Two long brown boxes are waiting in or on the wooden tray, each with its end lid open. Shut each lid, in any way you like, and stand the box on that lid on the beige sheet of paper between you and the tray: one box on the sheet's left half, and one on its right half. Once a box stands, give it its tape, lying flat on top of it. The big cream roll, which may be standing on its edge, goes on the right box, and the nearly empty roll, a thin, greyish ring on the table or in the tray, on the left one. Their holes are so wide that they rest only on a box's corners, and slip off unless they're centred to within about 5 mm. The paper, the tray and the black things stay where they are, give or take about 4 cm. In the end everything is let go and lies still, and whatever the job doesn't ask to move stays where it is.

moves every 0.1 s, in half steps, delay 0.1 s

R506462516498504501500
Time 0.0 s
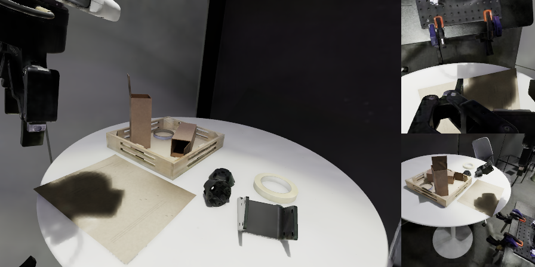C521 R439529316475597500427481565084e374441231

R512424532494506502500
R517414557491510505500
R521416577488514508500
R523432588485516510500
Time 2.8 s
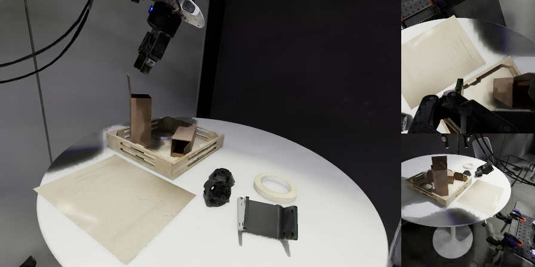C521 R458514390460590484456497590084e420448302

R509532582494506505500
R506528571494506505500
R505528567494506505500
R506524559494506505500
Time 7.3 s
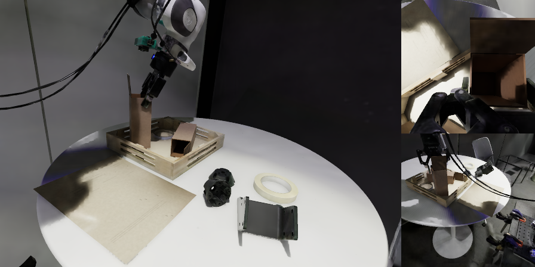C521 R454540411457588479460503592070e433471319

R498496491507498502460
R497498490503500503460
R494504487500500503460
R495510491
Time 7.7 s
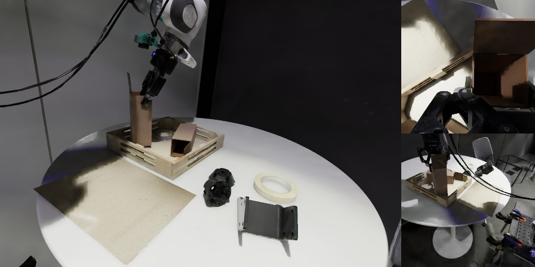C521 R454538411457589481460500591064e433468317

R496512495
R497510500
R498504501
R501482504500500497490
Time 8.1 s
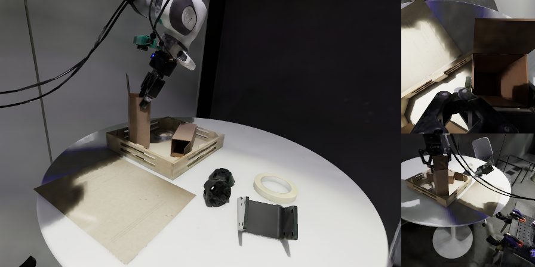C521 R454539409457588480459500591064e433467316

R501462504500502494490
R501430504498508483490
R503404503495514470490
R502394496493522458490
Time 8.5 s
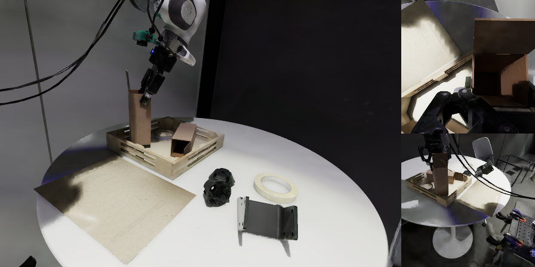C521 R454535410459589482461500592064e431464315

R504394486491524450490
R504420468487526445490
R506450452487528445490
R509478440487528445490
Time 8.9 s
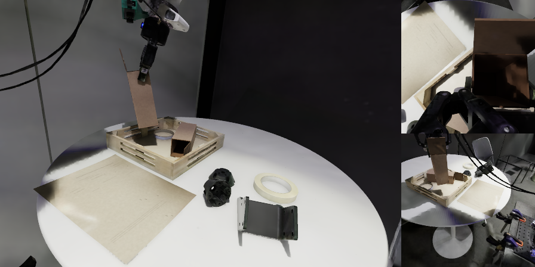C521 R454519409478596483472510595064e423456311

R509494431489528444490
R509500424487528442490
R506500424487528442490
R503496424490528443490
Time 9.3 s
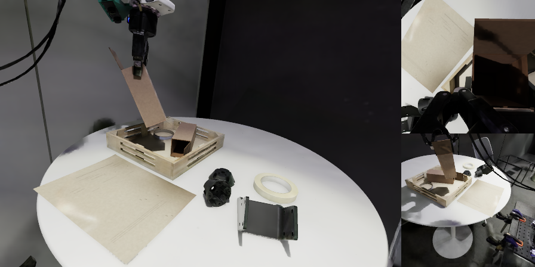C521 R455517400500598479488521597064e415446303

R504494428490526443490
R506498427493526443490
R506504427494526441490
R504516425496524443490
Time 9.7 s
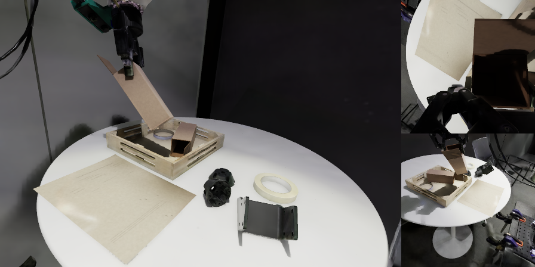C521 R456518389522593471508528596064e407440295

R506526424497524442490
R506536424499522443490
R506542427498520446490
R503532445502516456490
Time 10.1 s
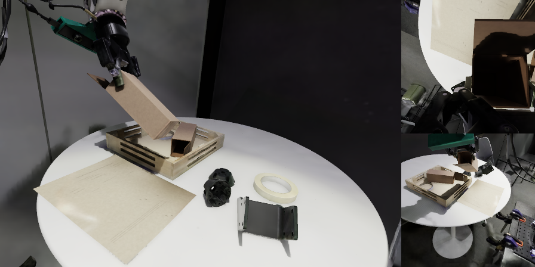C521 R456522378539585465525527593064e402437289

R502534451502514459490
R504536452504512459490
R505540454504512459490
R502546453504510459490
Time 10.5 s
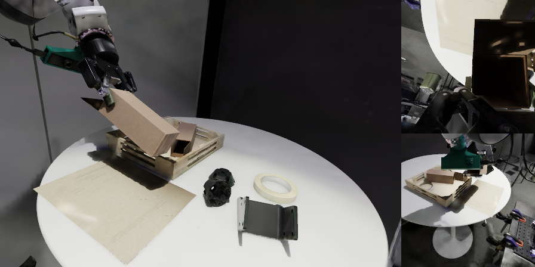C521 R457531365552574457540523589064e400436286

R501548455504510459490
R502550456504510459490
R500534476505506466490
R503536482507504468490
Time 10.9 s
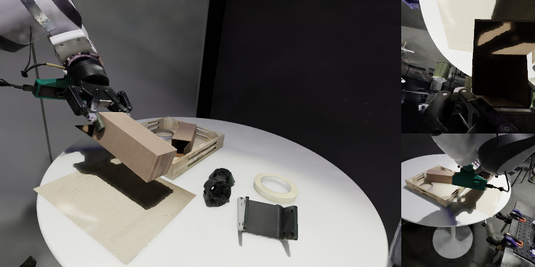C521 R457541354560564452550517585064e399436285

R503542485505506466490
R504548483505506466490
R502556490502504469490
R501552502503502473490
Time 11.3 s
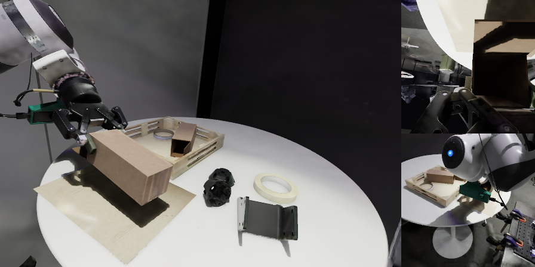C521 R457549345565557449557509582064e399436287

R503546513503502476490
R503534521504500480490
R503526531504498483490
R503520537504496486490
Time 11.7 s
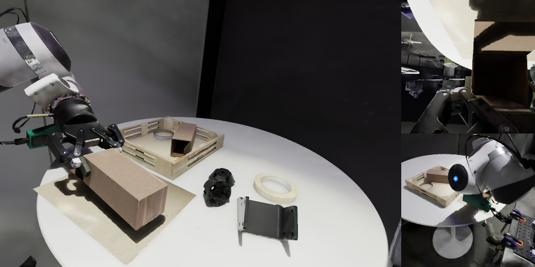C521 R457557340567551446560505580064e401438292

R503516540504496489490
R502514543504494489490
R502512543504494489490
R504514544505494490490
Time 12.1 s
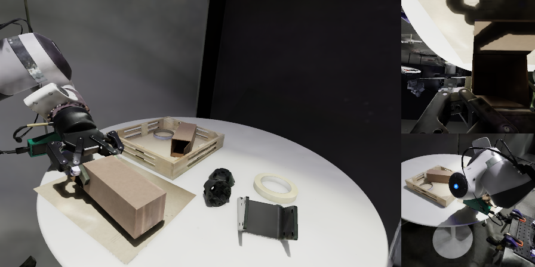C521 R457560339568550445561504579064e402439295

R502514546505496490490
R502510546503494492490
R504506547505494493490e496514530
R505500549505494493490e495512525
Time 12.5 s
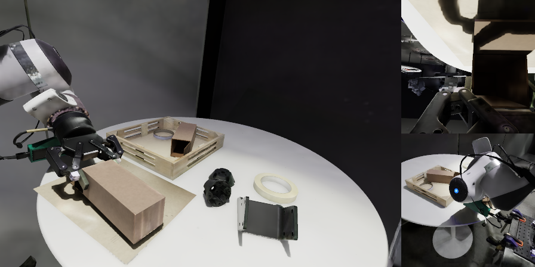C521 R457563338568548445561504579064e403440297

R503498550505494493490
R502496548505494493490
R502496548505496493490
R504498541503496495490
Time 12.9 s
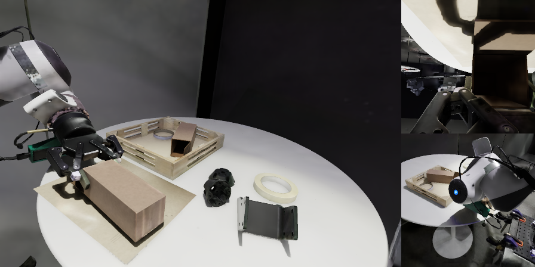C521 R457563340569548446560502580064e402441298

R505500530
R505500515
R503498503
R502494496
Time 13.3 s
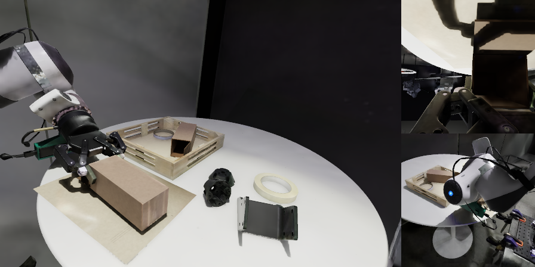C521 R458563345571548448559500581064e403442300

R500492494
R499492496
R499494496
R497496497
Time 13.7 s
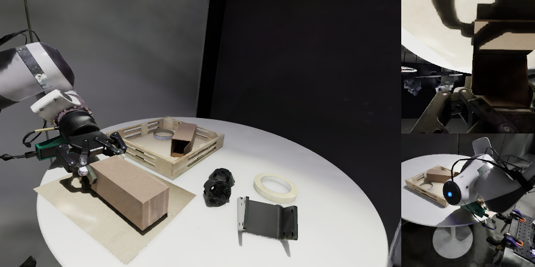C521 R458563345571547447559500580064e403443301

R499496498
R500496497
R500496497
R500496497
R499508496
R499518493
R499522493
R500526494
R500524497
R500522500
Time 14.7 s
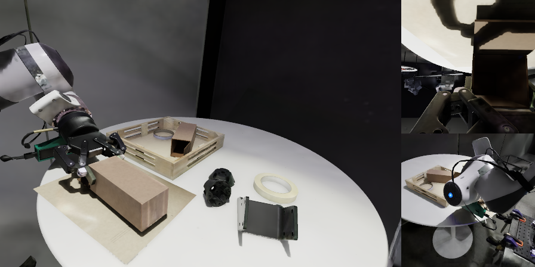C521 R458563344571547447560500580064e403443301

R500520500503498503520
R500520500503498503520
R500518500503498503520
R502514499501500502513
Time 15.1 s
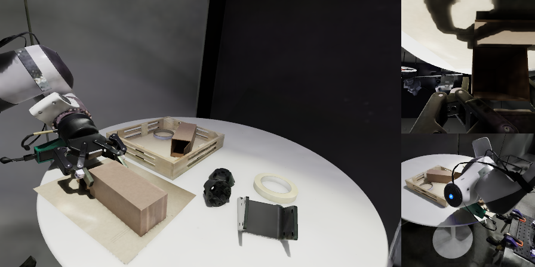C521 R457565344571547448559500581075e403443301

R502508499
R501504502
hold
hold
